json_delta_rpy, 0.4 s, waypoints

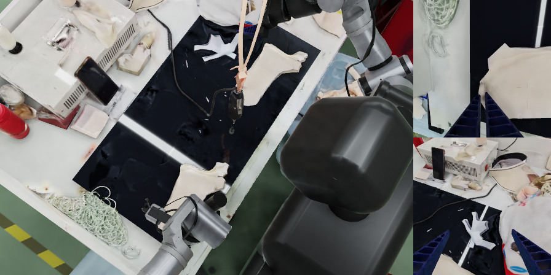R 447 -409 193, 76 32 -57, 40 -92 1, 103. L 268 220 16, 25 27 -93, 6 -96 -26, 9. Camera 157 207 1226, 16 -23 -96, -83 -56 0

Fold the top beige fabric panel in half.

{"left": {"position": {"x": 3.6, "y": 2.4, "z": 17.9}, "rotation": {"roll": -0.4, "pitch": 0.3, "yaw": -0.1}, "grip": 0.00}}
